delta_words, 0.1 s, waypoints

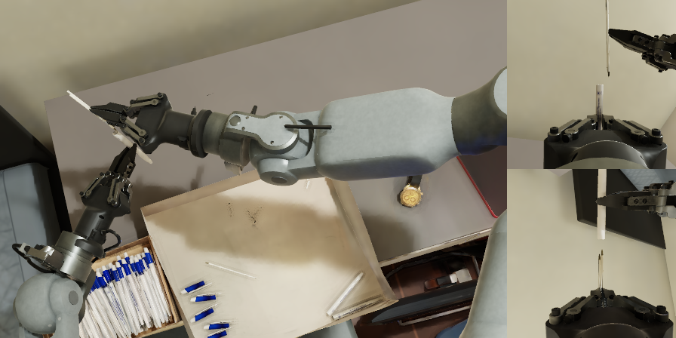R -244 914 344, -94 20 28, -30 -9 -95, 4. L -207 1026 317, 37 5 93, 81 -50 -30, 9. Camera 1248, 0 96 26, 100 0 0

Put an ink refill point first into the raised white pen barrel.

R left 6 down 2 away 1 tipaway 0 close 4 L left 1 tipaway 0 close 9
